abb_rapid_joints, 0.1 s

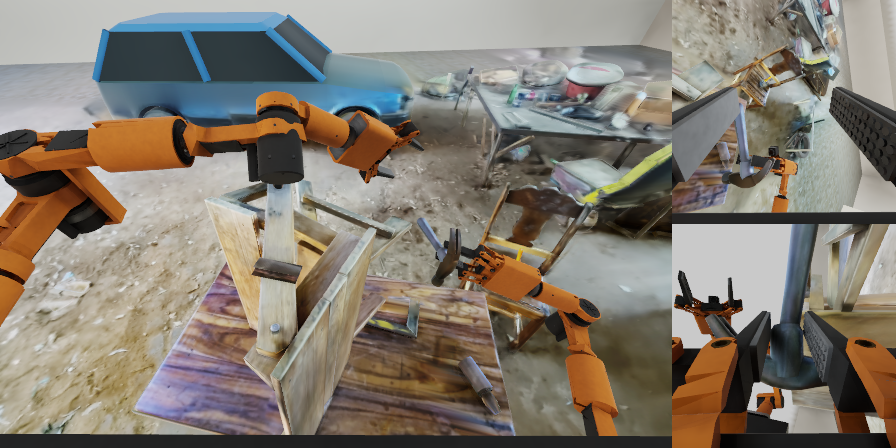R joints 119 -74 -73 -56 109 96 3, 504 -248 581, 30 92 25, 1 25 -97, 29. L joints -12 89 -1 -85 -60 47 -118, 589 -142 763, 54 -66 -52, 0 -62 78, 71. Torso joints 240. Base. Camera 53 1 1061, 75 0 -66, 0 -100 0
T_ROB_R: MoveAbsJ [118.6,-73.9,-72.8,-55.5,109.3,95.5,3.0], vmax, fine, tool0;
T_ROB_R: g_MoveTo 28.7;
T_ROB_L: MoveAbsJ [-11.9,89.5,-1.0,-85.4,-60.1,46.8,-117.8], vmax, fine, tool0;
T_ROB_L: g_MoveTo 71.2;
Set_torso [240.0];
Set_base [0.0,0.0,0.0];

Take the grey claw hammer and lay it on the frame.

T_ROB_R: MoveAbsJ [118.5,-78.7,-71.1,-57.2,111.5,91.5,4.1], vmax, fine, tool0;
T_ROB_R: g_MoveTo 0.0;
T_ROB_L: g_MoveTo 72.6;
